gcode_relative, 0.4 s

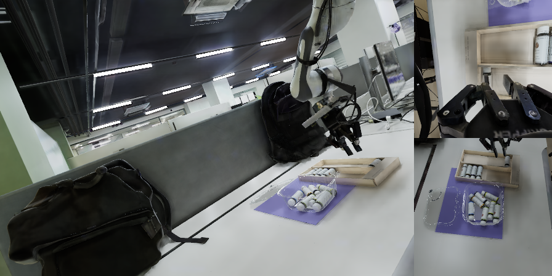R 472 -237 83, -34 25 -91, 92 -8 -37, 29. Camera 70 572 362, 85 -52 -5, -50 -79 -37

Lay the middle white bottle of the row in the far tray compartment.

G91 G1 X18.9 Y103.6 Z14.4 A-5.6 B-4.2 C1.3 S28.6
